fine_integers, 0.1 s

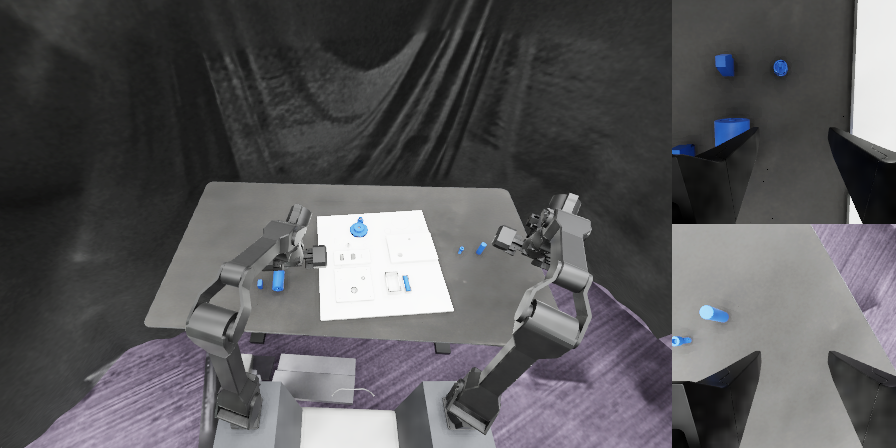R 358 -485 120, 28 -19 -94, -55 -84 0, 50. L 371 158 64, 25 3 -97, 7 -100 -1, 52. Camera -90 22 844, 62 2 -78, 0 -100 -2
35837,-48480,11971,28739,-8543,4997,5043,37103,15774,6409,-30922,-983,-3988,5193

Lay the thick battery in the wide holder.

35853,-48490,11968,28731,-8554,4982,5014,34769,20492,5760,-30980,-832,-3875,5197
